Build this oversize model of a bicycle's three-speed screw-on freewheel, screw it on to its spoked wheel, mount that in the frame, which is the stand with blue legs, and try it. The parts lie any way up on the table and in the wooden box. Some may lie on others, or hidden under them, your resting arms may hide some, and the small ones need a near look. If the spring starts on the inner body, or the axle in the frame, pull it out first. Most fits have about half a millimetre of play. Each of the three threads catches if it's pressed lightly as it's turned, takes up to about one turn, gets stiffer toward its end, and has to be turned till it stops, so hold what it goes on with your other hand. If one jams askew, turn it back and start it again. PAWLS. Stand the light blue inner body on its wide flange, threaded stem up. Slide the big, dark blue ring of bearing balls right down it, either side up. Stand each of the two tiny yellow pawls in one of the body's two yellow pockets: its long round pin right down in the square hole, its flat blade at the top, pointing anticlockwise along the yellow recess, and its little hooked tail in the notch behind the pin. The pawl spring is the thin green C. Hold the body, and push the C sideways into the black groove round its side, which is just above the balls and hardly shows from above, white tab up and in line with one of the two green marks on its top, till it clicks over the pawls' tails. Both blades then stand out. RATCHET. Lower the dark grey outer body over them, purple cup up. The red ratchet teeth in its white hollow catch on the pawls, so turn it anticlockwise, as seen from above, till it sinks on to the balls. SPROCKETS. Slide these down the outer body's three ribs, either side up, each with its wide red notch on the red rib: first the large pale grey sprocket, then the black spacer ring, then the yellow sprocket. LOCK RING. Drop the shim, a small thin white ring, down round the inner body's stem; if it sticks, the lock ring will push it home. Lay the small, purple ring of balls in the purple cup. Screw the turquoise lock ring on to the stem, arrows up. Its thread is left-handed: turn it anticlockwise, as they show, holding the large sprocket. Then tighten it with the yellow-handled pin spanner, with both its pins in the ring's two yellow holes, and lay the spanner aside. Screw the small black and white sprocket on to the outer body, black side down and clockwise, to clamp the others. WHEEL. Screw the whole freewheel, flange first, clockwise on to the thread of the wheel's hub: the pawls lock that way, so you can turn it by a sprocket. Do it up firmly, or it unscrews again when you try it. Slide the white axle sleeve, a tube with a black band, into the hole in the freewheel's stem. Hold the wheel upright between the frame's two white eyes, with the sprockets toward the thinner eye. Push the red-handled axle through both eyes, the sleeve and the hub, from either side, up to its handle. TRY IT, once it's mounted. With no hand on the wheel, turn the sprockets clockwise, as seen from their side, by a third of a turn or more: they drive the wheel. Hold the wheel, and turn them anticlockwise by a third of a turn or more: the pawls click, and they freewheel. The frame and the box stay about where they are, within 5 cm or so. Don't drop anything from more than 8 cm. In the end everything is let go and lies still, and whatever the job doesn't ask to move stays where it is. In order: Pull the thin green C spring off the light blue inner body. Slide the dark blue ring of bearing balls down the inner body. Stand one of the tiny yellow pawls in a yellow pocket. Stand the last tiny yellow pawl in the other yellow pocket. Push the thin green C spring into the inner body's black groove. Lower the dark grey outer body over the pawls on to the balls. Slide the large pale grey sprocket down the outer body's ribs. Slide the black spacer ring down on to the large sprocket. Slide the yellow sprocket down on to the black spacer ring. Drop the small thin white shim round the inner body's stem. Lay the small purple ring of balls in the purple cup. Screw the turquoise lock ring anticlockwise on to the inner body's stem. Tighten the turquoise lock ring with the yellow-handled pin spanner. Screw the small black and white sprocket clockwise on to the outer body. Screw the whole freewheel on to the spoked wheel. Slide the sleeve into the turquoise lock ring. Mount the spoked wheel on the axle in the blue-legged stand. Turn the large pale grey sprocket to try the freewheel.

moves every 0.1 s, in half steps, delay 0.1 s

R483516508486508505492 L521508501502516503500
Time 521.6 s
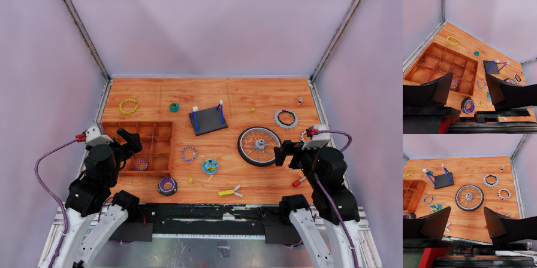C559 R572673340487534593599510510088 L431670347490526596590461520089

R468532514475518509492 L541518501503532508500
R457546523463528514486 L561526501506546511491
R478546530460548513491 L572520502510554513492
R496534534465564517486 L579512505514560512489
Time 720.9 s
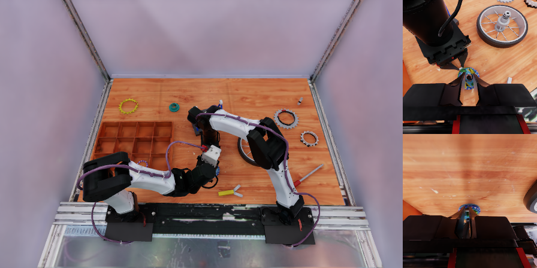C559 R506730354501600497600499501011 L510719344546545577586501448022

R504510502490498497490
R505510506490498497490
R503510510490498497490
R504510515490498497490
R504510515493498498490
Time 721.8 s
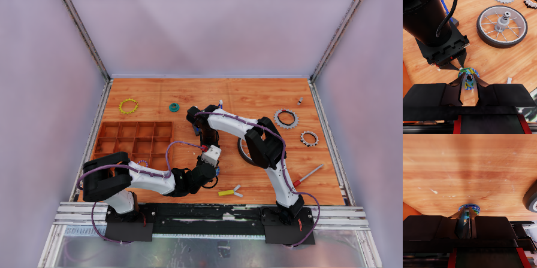C559 R506730354503600494600497503011 L510719345546544577586501448021

R503508513
R501508512
R501506512
R501504512
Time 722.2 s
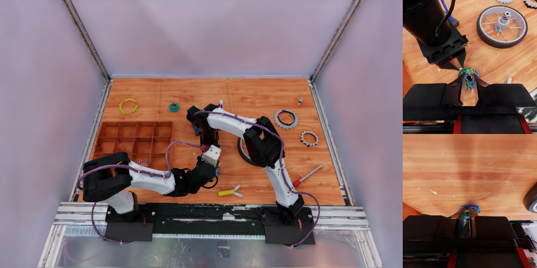C559 R506730354503600491600498503011 L510719345546544577586501448021

R500504510
R502504509
R503504508
R502504506
R502504506
R502504506
R502504506
R502504506
R502502506
R502502506
R502504506
R502502506
R502502506
R502500509
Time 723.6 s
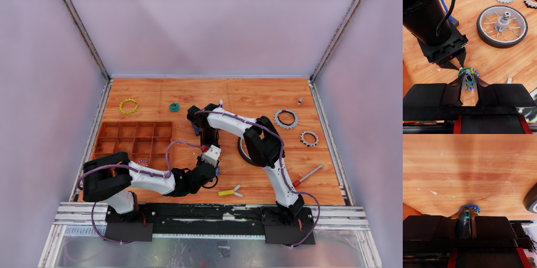C559 R506730355503600491600498503011 L510719345546544577586501448021

R501496512
R498496514
R496496518
R495496519
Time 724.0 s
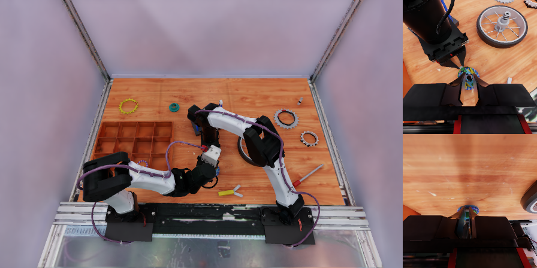C559 R507730356504600491600497503011 L510719345546544577586501448021

R496494521
R495494516
R495494509
R494492502
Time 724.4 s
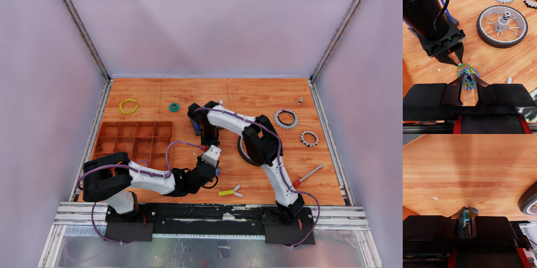C559 R507731358504600492600496503011 L510719345546544577586501448021

R493490498
R493490498
R493490498
R493490498
R493492498
R493492498
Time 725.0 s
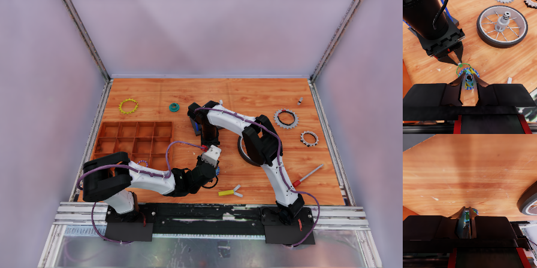C559 R507731359504600493600496503011 L510719345546544577586501448021

R495494494
R497496492
R498498491
R498498491
